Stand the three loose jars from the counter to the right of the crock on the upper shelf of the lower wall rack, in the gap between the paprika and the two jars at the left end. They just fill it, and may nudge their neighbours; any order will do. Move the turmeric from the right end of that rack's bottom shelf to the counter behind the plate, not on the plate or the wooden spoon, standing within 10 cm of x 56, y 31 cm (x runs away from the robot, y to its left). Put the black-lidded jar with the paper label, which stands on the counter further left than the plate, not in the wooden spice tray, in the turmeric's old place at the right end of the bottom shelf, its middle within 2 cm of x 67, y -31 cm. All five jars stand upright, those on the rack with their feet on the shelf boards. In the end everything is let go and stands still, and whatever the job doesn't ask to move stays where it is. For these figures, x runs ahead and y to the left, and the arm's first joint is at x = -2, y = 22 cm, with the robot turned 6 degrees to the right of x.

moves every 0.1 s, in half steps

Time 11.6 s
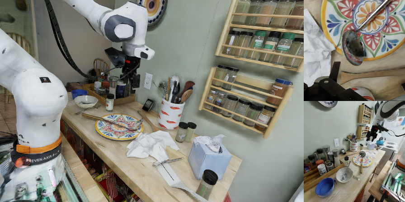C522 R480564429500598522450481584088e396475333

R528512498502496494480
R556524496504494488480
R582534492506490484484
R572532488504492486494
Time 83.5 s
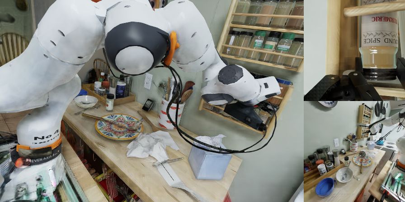C522 R632552406582540541455500589043e486499342

hold
hold
hold
hold
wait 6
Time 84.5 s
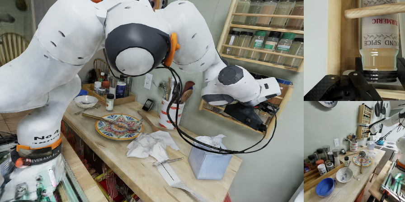C522 R632553406582540541455500589043e486499342

R500498502500500498482
R500498502500500498482
R500498502500500498484
R500498502500500498484
R500498500500500498484
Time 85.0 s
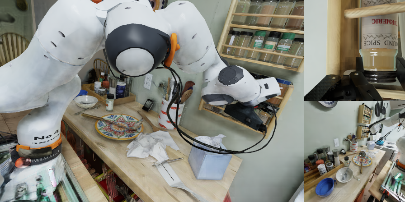C522 R633553406582540541455500589041e486499342

hold
hold
hold
hold
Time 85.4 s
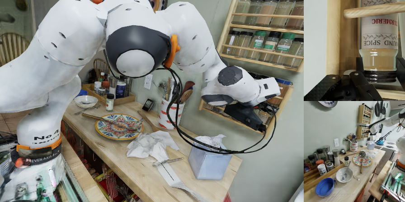C522 R633553406582540541455500589041e486500342

R496498496502500502490
R492496492504500504490
R490496488506500506490
R486496486508498506490
R484496486508498508490
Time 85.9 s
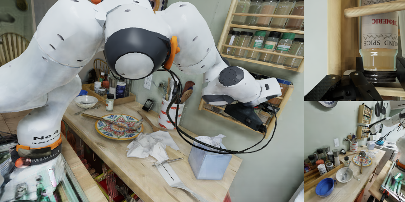C522 R632552405582539542455497589041e486500340

R482498484508498510490
R482500482506498510490
R480502482508498510490
R480504480508500510490
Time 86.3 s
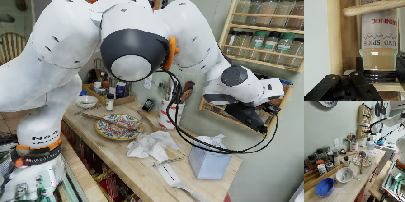C522 R632551405580539545454493588041e485500337

R478506478508500512490
R476508476508500512490
R476510476508500512490
R474512474508498512490
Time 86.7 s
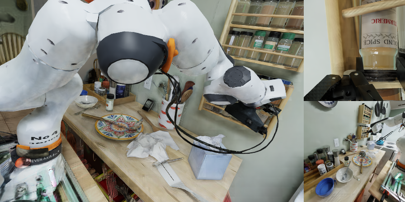C522 R631551404579539548453488587041e485501334

R474512474506498512490
R474512472506498512490
R474512472506498512490
R472512470506498512490
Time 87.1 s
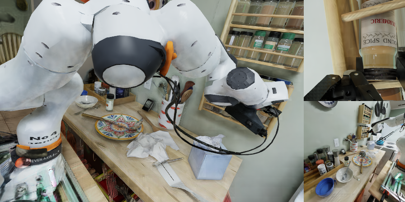C522 R629551403576539551451483586041e484501331

R470510468506496514490
R468498464504498512490
R464484460502498510490
R460466454500500508490
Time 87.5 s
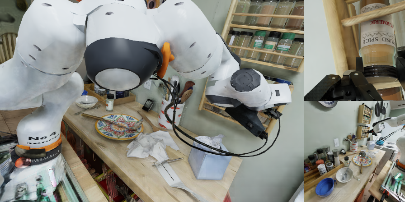C522 R628552401573540555449479584041e482502327

R456446448500502506490
R500500500500500500490
hold
R500514512
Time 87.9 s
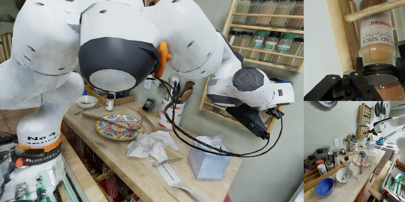C522 R627550399573540555449478583041e481502325

R502514512
R502512508
R502510508
R502508506
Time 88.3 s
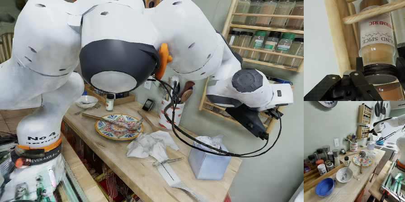C522 R627551400573540555449478583041e482502326

R502508506
R502506504
hold
hold
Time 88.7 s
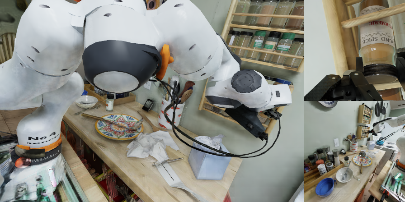C522 R627552401573540555449479583041e482502326

hold
R498498496
R498498496
R496498498
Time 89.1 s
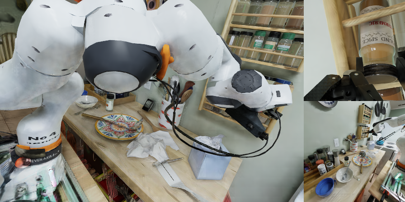C522 R628552401573540555449479583041e482502327

R496498498
R496498498
R496500498500500498490
R494502496500500494490
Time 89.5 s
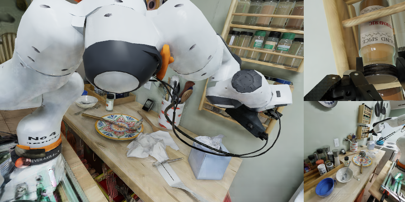C522 R628552401573540555449479583041e483503326

R492502494500500488490
R490504492504500484490
R488502490506498480490
R486498490508496478490
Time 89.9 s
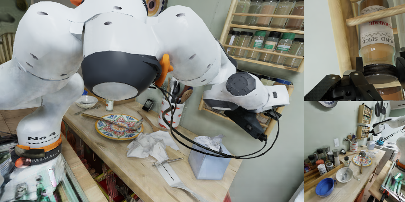C522 R627552400576536554449482584041e483505324

R488500494508496482490
R490500496508496488490
R492500498506498492490
R492500498504498494490
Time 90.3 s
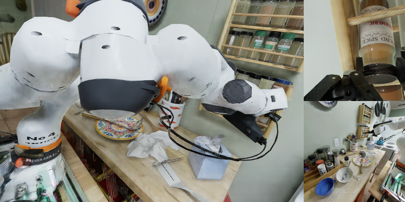C522 R627552399578531555448482584041e484511319

R490498500502498494490
R490498502500496494490
R490500502
R494502502
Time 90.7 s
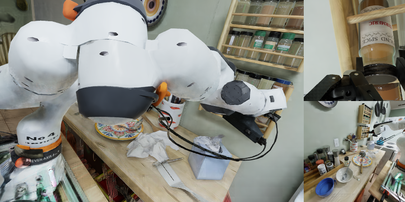C522 R626552399578530555447483583041e484512317

R496502500
hold
hold
hold
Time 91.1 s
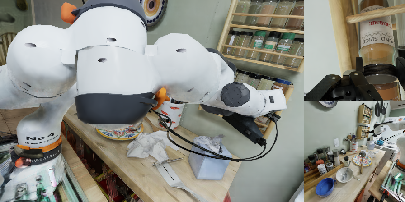C522 R626552399578529556447483583041e483513316

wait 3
R494490494502500500490
R488478486502500496490
R480458476
R474442468504500496490
R464432462
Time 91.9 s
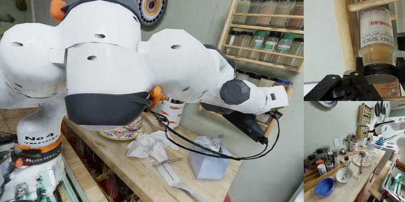C522 R624546396579526556447483583041e480512313

R456428460504500498490
R436440464
R420454468498498504490
R416472475496498506490
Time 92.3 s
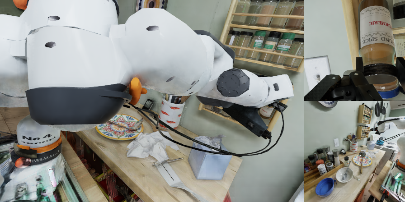C522 R616536389580522556446484583041e472509306

R410490499492496512490
R406504523488496514490
R402512541486496518490
R426514536488498516490
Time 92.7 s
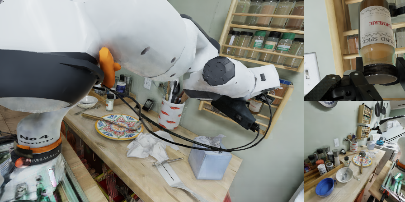C522 R604534391577526558443486581041e463502304

R428518534488502518490
R428518530486502518490
R420518534486504518490
R438516524488504516490
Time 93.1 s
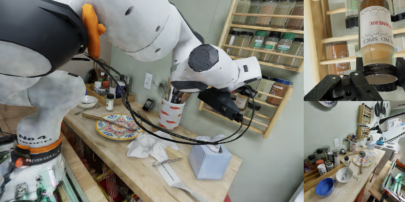C522 R593534398575532558442488581041e456494307

R434520526488504516490
R432522526486504516490
R422520532486504516490
R442518524488506516490
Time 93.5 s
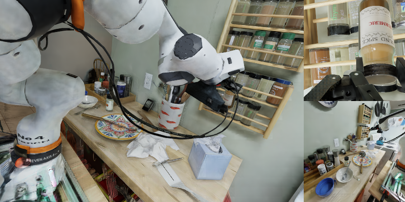C522 R582535403573537557441491580041e448486312

R440522526488506516490
R438524528488504518490
R428522534488504518490
R446520524490504516490
